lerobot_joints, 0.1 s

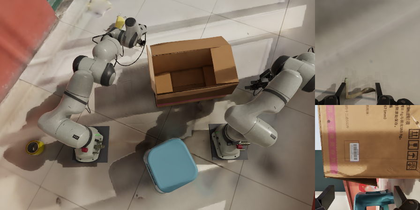R joints -38 60 -18 -94 45 59 -84, 328 -628 158, -5 100 0, 0 0 -100, 88. L joints -26 70 4 -61 -3 142 -7, 746 136 42, 20 -6 -98, -29 -96 0, 46. Camera -149 -8 1335, 29 0 -96, -2 -100 -1
{"right_j1.pos": -38.3, "right_j2.pos": 60.4, "right_j3.pos": -18.1, "right_j4.pos": -93.9, "right_j5.pos": 44.6, "right_j6.pos": 58.9, "right_j7.pos": -84.4, "right_grip.pos": 100, "left_j1.pos": -26.0, "left_j2.pos": 69.6, "left_j3.pos": 4.2, "left_j4.pos": -61.2, "left_j5.pos": -2.5, "left_j6.pos": 141.9, "left_j7.pos": -7.1, "left_grip.pos": 52}

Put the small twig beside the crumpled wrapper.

{"right_j1.pos": -38.3, "right_j2.pos": 60.4, "right_j3.pos": -18.1, "right_j4.pos": -93.9, "right_j5.pos": 44.6, "right_j6.pos": 58.9, "right_j7.pos": -84.4, "right_grip.pos": 100, "left_j1.pos": -22.4, "left_j2.pos": 68.7, "left_j3.pos": 3.8, "left_j4.pos": -63.3, "left_j5.pos": -3.1, "left_j6.pos": 143.8, "left_j7.pos": -3.8, "left_grip.pos": 6}
